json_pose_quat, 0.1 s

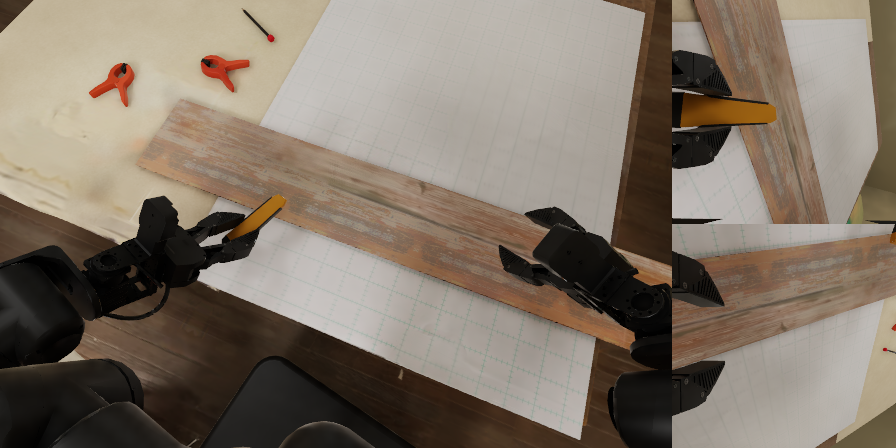R 502 -61 177, 42 51 -75, 90 -12 43, 60. L 285 348 99, 78 -16 -61, -20 -98 0, 35. Camera 142 56 792, 32 21 -92, 55 -84 0
{"right": {"position": [0.502, -0.061, 0.177], "rotation": [0.033, -0.658, -0.664, -0.353], "gripper": 0.060}, "left": {"position": [0.285, 0.348, 0.099], "rotation": [0.045, 0.891, -0.091, 0.442], "gripper": 0.035}}

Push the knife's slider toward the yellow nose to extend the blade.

{"right": {"position": [0.499, -0.049, 0.180], "rotation": [0.028, -0.634, -0.698, -0.330]}, "left": {"position": [0.295, 0.327, 0.102], "rotation": [0.057, 0.888, -0.108, 0.444], "gripper": 0.000}}
